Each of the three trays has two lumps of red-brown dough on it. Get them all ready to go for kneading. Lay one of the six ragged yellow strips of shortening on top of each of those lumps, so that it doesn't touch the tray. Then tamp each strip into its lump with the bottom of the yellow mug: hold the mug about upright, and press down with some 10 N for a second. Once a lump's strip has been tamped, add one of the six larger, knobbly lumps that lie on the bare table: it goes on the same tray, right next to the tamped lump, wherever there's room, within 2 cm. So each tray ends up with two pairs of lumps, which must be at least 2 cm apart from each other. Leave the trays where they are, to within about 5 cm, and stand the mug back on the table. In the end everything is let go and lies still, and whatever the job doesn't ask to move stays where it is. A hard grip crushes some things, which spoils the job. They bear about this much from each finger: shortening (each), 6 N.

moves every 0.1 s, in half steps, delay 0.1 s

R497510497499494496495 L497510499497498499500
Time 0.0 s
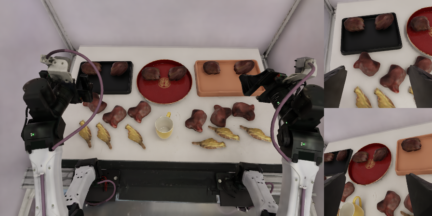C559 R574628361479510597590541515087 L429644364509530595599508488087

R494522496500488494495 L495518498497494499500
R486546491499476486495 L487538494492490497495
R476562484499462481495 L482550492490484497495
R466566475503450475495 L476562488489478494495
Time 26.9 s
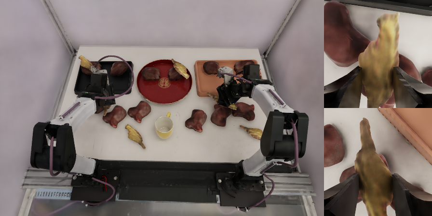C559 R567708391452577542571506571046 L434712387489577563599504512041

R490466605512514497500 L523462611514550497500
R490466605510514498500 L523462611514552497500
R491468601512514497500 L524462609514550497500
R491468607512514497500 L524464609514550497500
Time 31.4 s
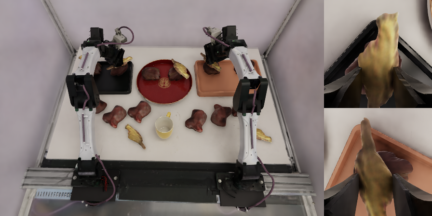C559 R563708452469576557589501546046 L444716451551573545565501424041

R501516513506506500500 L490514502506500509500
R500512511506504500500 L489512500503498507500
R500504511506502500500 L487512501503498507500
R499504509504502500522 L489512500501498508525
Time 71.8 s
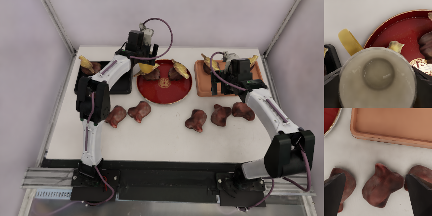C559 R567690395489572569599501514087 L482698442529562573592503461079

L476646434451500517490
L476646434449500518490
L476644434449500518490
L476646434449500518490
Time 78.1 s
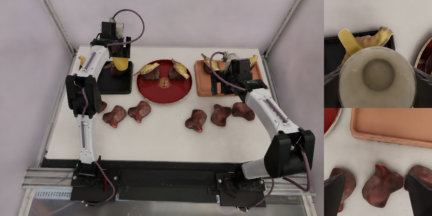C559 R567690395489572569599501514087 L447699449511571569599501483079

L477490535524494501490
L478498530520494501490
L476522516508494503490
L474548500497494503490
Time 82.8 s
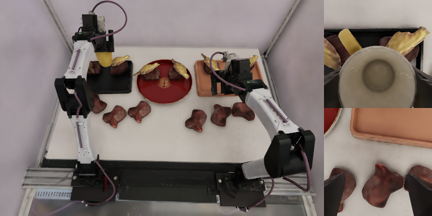C559 R568691395489572569599501514087 L428689448500572569600503497079

L445418530528492500490
L428418531529490501490
L425422532529490501490
L424422537529490503490
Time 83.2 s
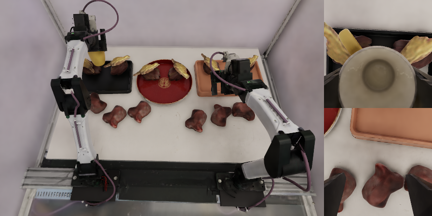C559 R568691395489572569599501514087 L417689448495572570600503505079

L442422538529492503490
L446424537529494503490
L456424535530496505490
L458422536532496504490
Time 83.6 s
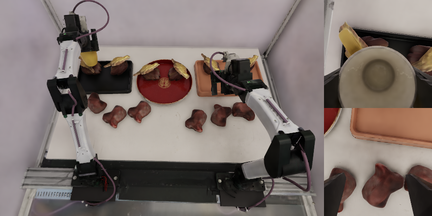C559 R568690395489572569599501514087 L407691449490572569599503511079

L459420538532496504490
L462420539533498506490
L472422537530500505490
L478422537530500505490
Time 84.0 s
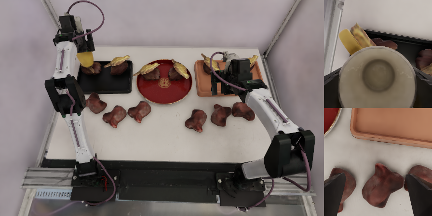C559 R568691395489572569599501514087 L401692449487571569599503515079

L484422536533500506490
L485420538533500506490
L483424537533500506490
L480430532530500505490
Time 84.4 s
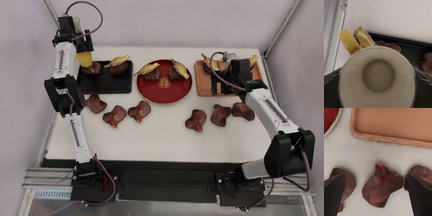C559 R568691395489572569599501514087 L399692450487570570599503516079

L481434529528500506490
L487432527526500505490
L491426527526502507490
L496422527526502507490
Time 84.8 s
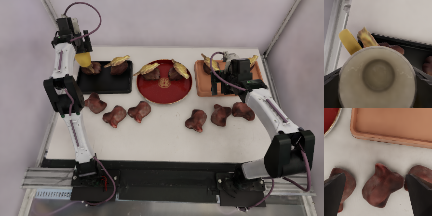C559 R568691395489572569599501514087 L397694451486569571598503517079

L496422527528502506490
L496422527526502507490
L496426527526502505490
L497432520521502504490
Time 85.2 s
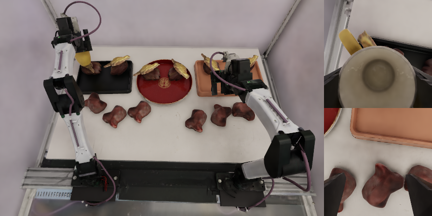C559 R568691395489572569599501514087 L397692452485567573598503517079

L499438513519502503490
L499444509514502503490
L500452504512502502490
L500460500508500503490
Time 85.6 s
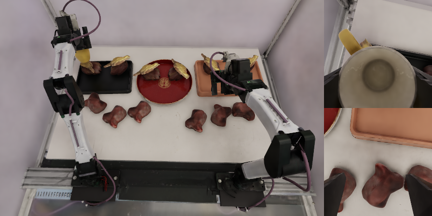C559 R568691395489572569599501514087 L396689455484563576598503517079

L501474497
L501490497
L500504500
L501514502
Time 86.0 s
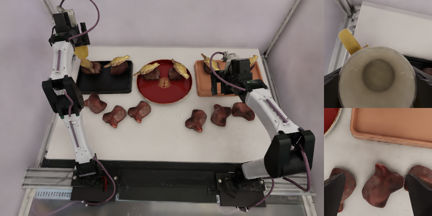C559 R568691395489572569599501514087 L396683455484559579598504517079

L500516500
L502516499
L502520499
L502518499
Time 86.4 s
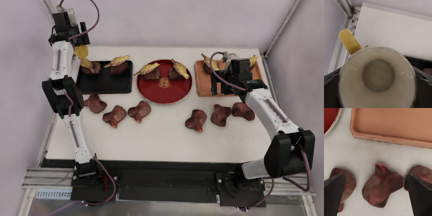C559 R568691395489572569599501514087 L396682455484559579598504517079

L502518499
L502518499
L502518499
L500534504
L496550510497502497490
L494570511
L494588511
L495594509
L494582507
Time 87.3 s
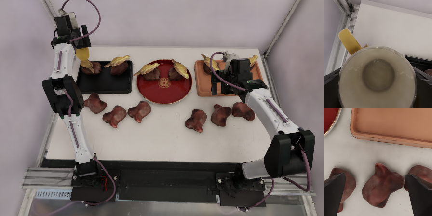C559 R568691395489572569599501514087 L396689455484560578598504517079

L495564509
L494556511
L495542509
L496534506
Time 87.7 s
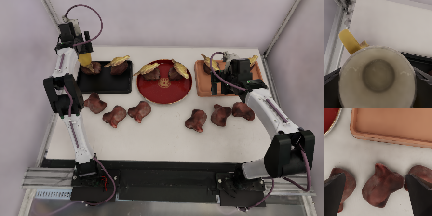C559 R568691395489572569599501514087 L396696456484560578598504517080

L500558485490500496490
L504582466480500493490
L505586464477500492490
L510610449466500490490
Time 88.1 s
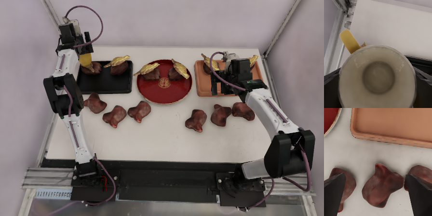C559 R568691395489572569599501514087 L396697456484558580598504517079

L511634437457500489490
L511634437457500489490
L511632437457500489490
L513640435452500487490
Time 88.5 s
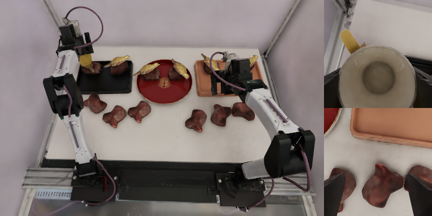C559 R568691395489572569599501514087 L396697456484558580598504517079

L513640435452500487490
L513638435452500487490
L513638435452500489490
L513638435452500487490
L513638435452500487490
L513638435452500489490
L513636435454500488490
L513632436454500488490
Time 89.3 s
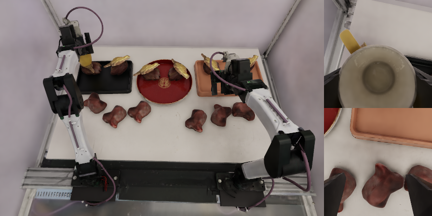C559 R568691395489572569599501514087 L396698456484558580598504517079

L511630437454500488490
L511630437454500488490
L511630437454500488490
L511630437454500488490
L511630437452500489490
L500500500500500500490
hold
L501506497
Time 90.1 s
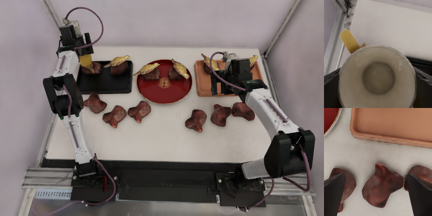C559 R568691395489572569599501514087 L396698456484557580598504517079

L500508496
L500508496
L500510496
L503538481486500497490
L507566469476500494490
L507566469476500494490
L510594455467500494490
L512618444460500490490
L513622441458500491490
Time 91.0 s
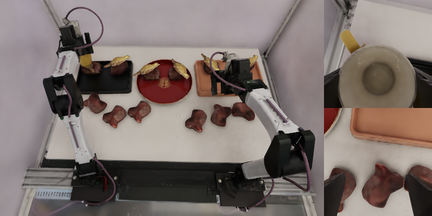C559 R568691395489572569599501514087 L396697456484556581598504517079

L514618443458500491490
L512618444458500491490
L512618444458500491490
L512618444458500491490
L512618444458500491490
L512618444458500491490
L512618444458500491490
L512618444458500491490
L512618444458500491490
L514618443458500491490
L514636434451500490490
L514636434451500490490
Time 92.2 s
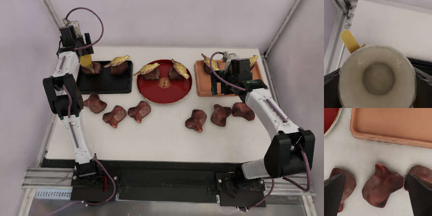C559 R568691395489572569599501514087 L396698456484556581598504517079

L513634436452500489490
L513634436452500489490
L513634436452500489490
L515634436452500489490
L513634436452500489490
L513634436452500489490
L513634436452500489490
L513634436452500489490
L513634436452500489490
L513632436452500489490
L513634436452500489490
L515634436452500489490
L500500500500500500490
hold
L501506497
L500510496
L500510496
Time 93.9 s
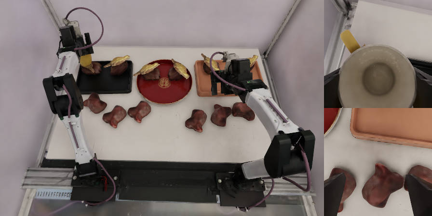C559 R568691395489572569599501514087 L396697457483555582598504517079

L500510496
L504538483486500497490
L505566470479500496490
L506574467476500494490
L510600455467500494490
L512626444458500491490
L512634439455500490490
L513630441455500490490
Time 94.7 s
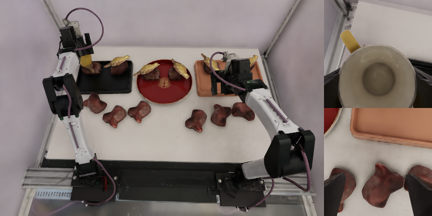C559 R568691395489572569599501514087 L396697456483555582598504517079

L513628441455500490490
L513628441455500490490
L514628443455500490490
L514628443455500490490
L513628441455500490490
L511628442455500490490
L511628442455500490490
L515656429446500489490
L515656429446500489490
L515656429446500489490
L515654429446500489490
L515654429446500489490
L515654429446500489490
L515654429446500489490
L515654429446500489490
L515654429446500489490
L515654429446500489490
L515654429446500489490
L515654429446500489490
L515654429446500489490
L515654429446500489490
L500500500500500500490
hold
L501506497
L501510497
L500510496
L500492496
L500472496
L503436497
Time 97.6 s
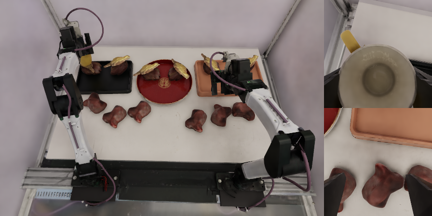C559 R568691395489572569599501514087 L396697457483554582598504517079

L503402497497502499490
L535390501500508500490
L565378506509514501490
L590386516516518502490
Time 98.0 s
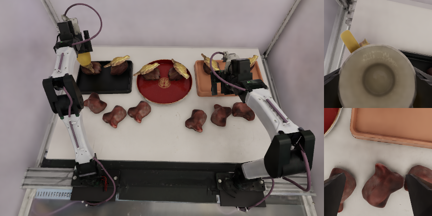C559 R568691395489572569599501514087 L397693454484562577599504517079

L610398521520522503490
L620402525524524501490
L590398526527518502490
L581396526530516501490
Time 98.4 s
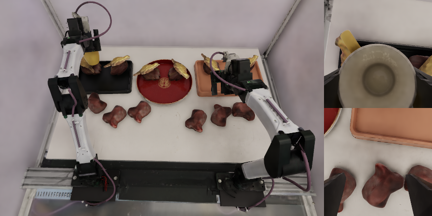C559 R568691395489572569599501514087 L411692454492566575600504507079

L577398525532514500490
L588400527532516500490
L577400525532512500490
L580402528534514499490
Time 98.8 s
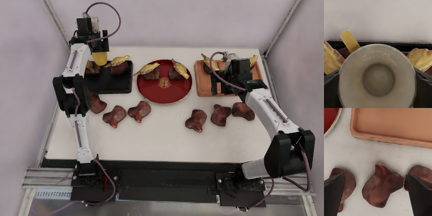C559 R568691395489572569599501514087 L421693454498567575600503500079

L571406527536512499490
L559408528536508499490
L552404529536508499490
L554396528535508497490
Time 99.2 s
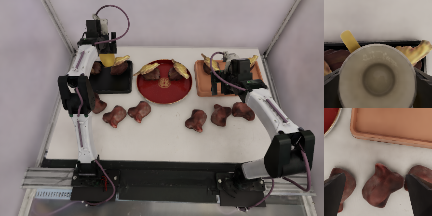C559 R568691395489572569599501514087 L429696454501567574600504495079

L556396527535508497490
L555402525535510495490
L552408522533510496490
L548412522532510494490
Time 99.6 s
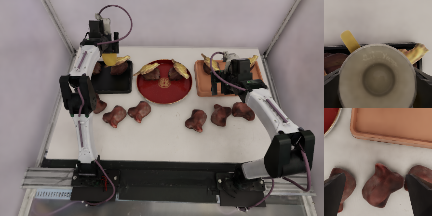C559 R568691395489572569599501514087 L432696455501565576600505494079

L549414521530510494490
L551414520530510494490
L554416522530512494490
L553416520530512494490
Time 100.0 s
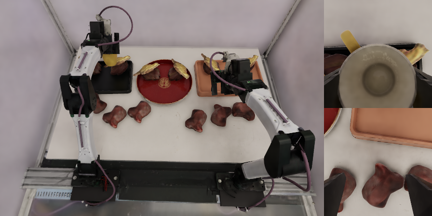C559 R568691395489572569599501514087 L432697456501564576600505494079

L551414520529510493490
L551414519527510493490
L551414519527510493490
L551414519527510493490
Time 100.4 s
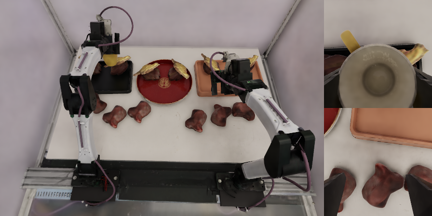C559 R568691395489572569599501514087 L432697456501564577600505494079

L549414519527510493490
L546418518526510494490
L532428515523506493490
L497436514520500496490
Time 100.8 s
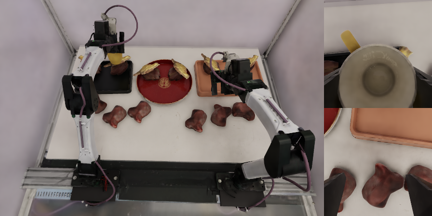C559 R568691395489572569599501514087 L441694456508561579599503487079

L469444514516492498490
L461462511512490502490
L462484509505490502490
L476500505501494502490
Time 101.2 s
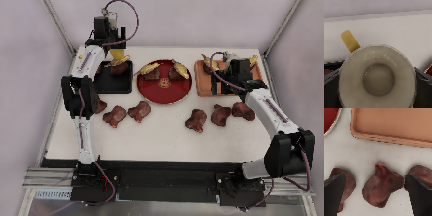C559 R568691395489572569599501514087 L442686458510554584599502486079

L490508502
L501508502
L504508500
L504508500
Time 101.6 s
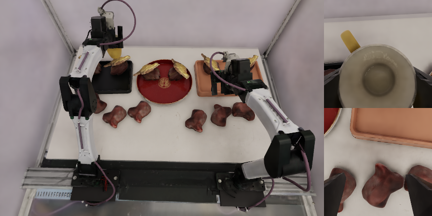C559 R568691395489572569599501514087 L440686458508553584599502489079

L504508500
L504506500
L503506501
L503506501
L501506502
L501506502
L501506502
L503520503
L507536501501500502490
L507552501
L509566501503500501490
L510568498
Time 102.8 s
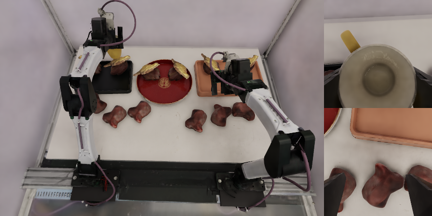C559 R568691395489572569599501514087 L439688459507553585599503490079

L511558500
L512544504
L513540506
L512536502
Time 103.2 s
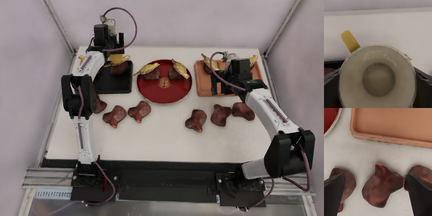C559 R568691395489572569599501514087 L439695459507553585599503490079

L510536498
L509560479487502501490
L509586462475502503490
L508586460475502501490
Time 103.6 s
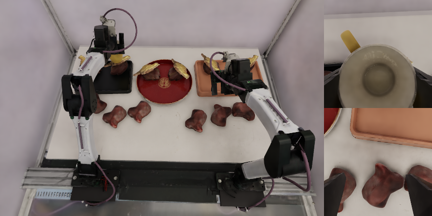C559 R568691395489572569599501514087 L439696459507551586599503490079

L507610448467502503490
L504636434456502503490
L504632436456502503490
L504630436456502503490
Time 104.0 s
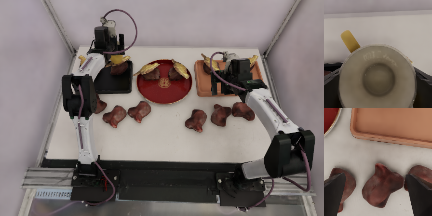C559 R568691395489572569599501514087 L439697459507550586599503490079

L504628436456502503490
L504628436456502503490
L504628436456502503490
L506632433454502503490
L504630434454502503490
L504626436454502503490
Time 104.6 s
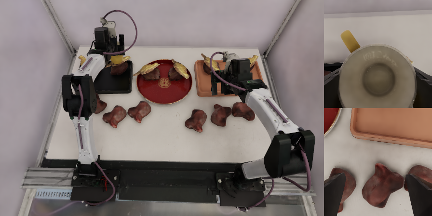C559 R568691395489572569599501514087 L439697459507550586599503490079

L505626438454502503490
L505626438454502503490
L504626436454502503490
L504628436454502503490
L503624438454502503490
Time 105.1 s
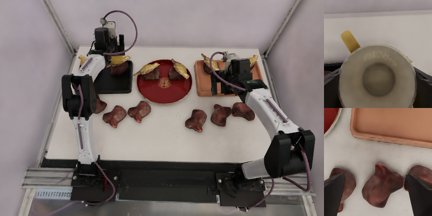C559 R568691395489572569599501514087 L439697459507549587599503490079

L504622440454502503490
L504622440454502503490
L503650426443502503490
L503650426443502503490
L503650426443502503490
L503648426443502503490
L503648426444502505490
L503648426444502505490
L503648426443502503490
L503648426445502503490
L503648426445502503490
L503648426443502503490
L501648426444502505490
L501648426444502505490
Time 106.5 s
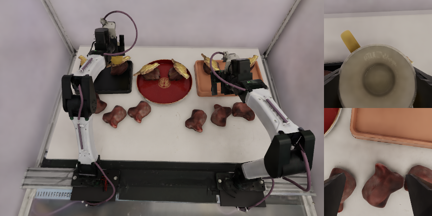C559 R568691395489572569599501514087 L439697459506549587599504491079

L501648426444502505490
L503648426443502503490
L500500500500500500490
hold
L501506497
L500510496
L500510496
L500490496
L500470496
L500428496
L500388496
L515366479500504500490
L531348464508506499490
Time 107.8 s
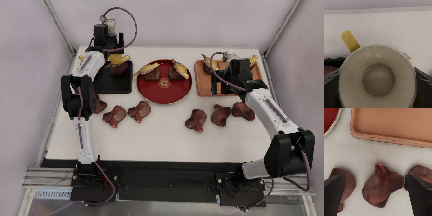C559 R568691395489572569599501514087 L439693457506555583599503490079

L547364445513508499490
L540368454518506497490
L525362477529504497490
L522364474531502496490
